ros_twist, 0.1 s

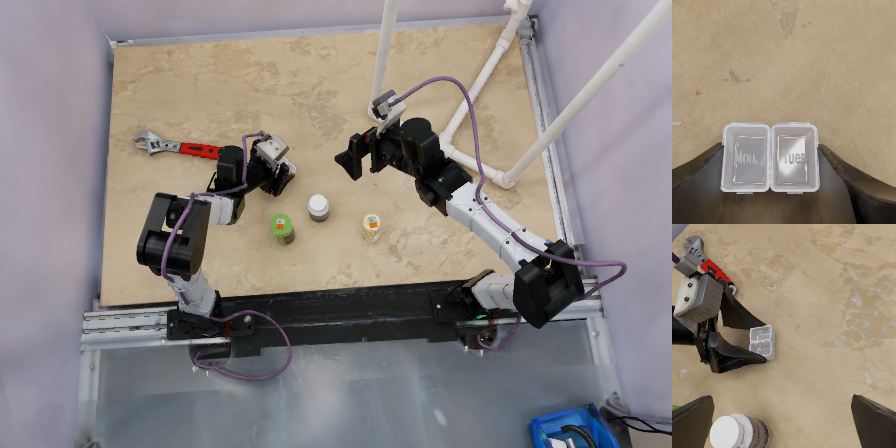R 326 -43 217, 62 69 -38, 62 -72 -31, 87. L 368 125 24, 57 -68 -46, -75 -66 3, 55. Camera -123 19 1215, 27 -1 -96, -6 -100 -1

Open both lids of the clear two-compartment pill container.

right_twist: {linear: {x: 0.039, y: 0.090, z: -0.107}, angular: {x: -0.12, y: -0.15, z: 0.69}}
right_gripper: {position: 0.087}
left_twist: {linear: {x: -0.015, y: 0.061, z: 0.002}, angular: {x: -0.02, y: -0.01, z: -0.67}}
left_gripper: {position: 0.043}
